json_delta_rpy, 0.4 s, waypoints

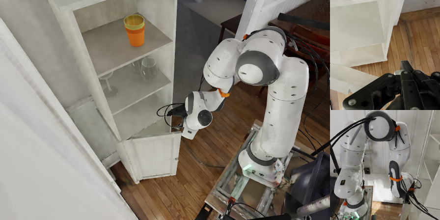R 418 40 351, 43 -19 -88, -41 -91 -1, 0. Camera 99 598 1385, 37 -46 -81, -78 -63 0

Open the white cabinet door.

{"arm": {"position": {"x": 22.3, "y": 49.1, "z": -6.8}, "rotation": {"roll": -0.1, "pitch": 0.6, "yaw": 0.7}}}
